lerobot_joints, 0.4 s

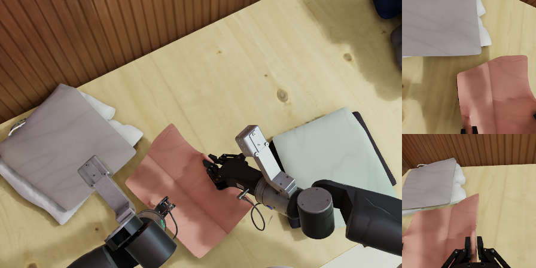R joints -24 49 -23 -129 54 14 -24, 368 -123 101, 78 38 -50, 29 -92 -26, 10. L joints -59 35 85 -122 -135 -11 79, 328 21 102, 31 -19 -93, 21 -94 26, 10. Camera 109 41 1092, 31 -17 -94, -48 -88 0
{"right_j1.pos": -24.0, "right_j2.pos": 49.5, "right_j3.pos": -23.3, "right_j4.pos": -128.8, "right_j5.pos": 53.8, "right_j6.pos": 14.3, "right_j7.pos": -24.2, "right_grip.pos": 14, "left_j1.pos": -58.7, "left_j2.pos": 35.4, "left_j3.pos": 85.1, "left_j4.pos": -122.4, "left_j5.pos": -135.3, "left_j6.pos": -10.7, "left_j7.pos": 78.7, "left_grip.pos": 14}

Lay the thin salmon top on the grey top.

{"right_j1.pos": -16.1, "right_j2.pos": 42.6, "right_j3.pos": -20.3, "right_j4.pos": -130.6, "right_j5.pos": 63.4, "right_j6.pos": 22.2, "right_j7.pos": -25.2, "right_grip.pos": 0, "left_j1.pos": -62.9, "left_j2.pos": 43.7, "left_j3.pos": 77.6, "left_j4.pos": -125.1, "left_j5.pos": -143.1, "left_j6.pos": -3.7, "left_j7.pos": 75.3, "left_grip.pos": 0}
